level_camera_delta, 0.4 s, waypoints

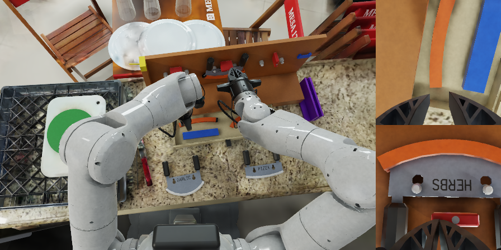R 171 745 447, -13 40 91, -99 1 -15, 0. L -8 879 300, 0 100 0, 35 0 -94, 29. Camera 974, 1 95 30, 100 -1 0

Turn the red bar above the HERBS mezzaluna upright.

R501524501500500500500 L500500500500500500501
